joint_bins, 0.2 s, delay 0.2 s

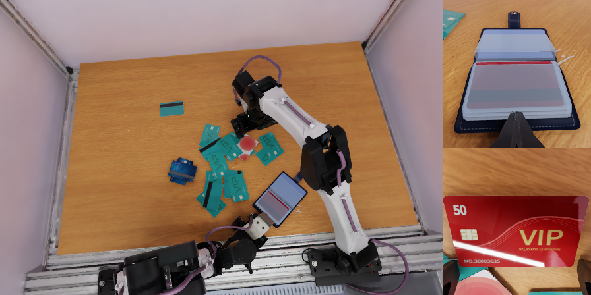R joints 26 143 125 -72 0 8, 435 -93 15, -1 1 -100, 31 -95 -1, 92. L joints -80 115 30 58 -27 -14, 141 -88 16, 57 -70 -42, -77 -63 1, 0. Camera 68 32 864, 34 -1 -94, -9 -100 -2

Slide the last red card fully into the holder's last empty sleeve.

128 128 129 127 128 129 240 128 128 128 128 128 128 0
